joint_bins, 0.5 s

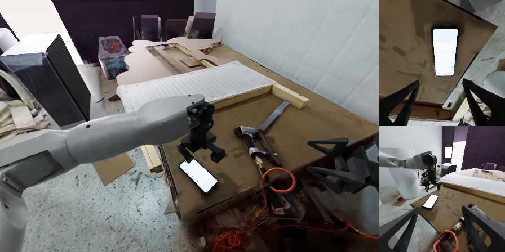R joints 24 -33 -35 134 -42 -32 61, 374 -272 247, 49 87 -9, 87 -49 1, 89. L joints 71 37 -76 -113 -17 25 98, 474 28 113, 0 0 -100, -67 74 0, 89. Torso joints -248. Base. Camera 156 58 568, 72 0 -70, 0 -100 0

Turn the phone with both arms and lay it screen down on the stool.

128 128 128 128 127 128 127 252 129 128 128 128 129 128 128 253 117 128 128 128
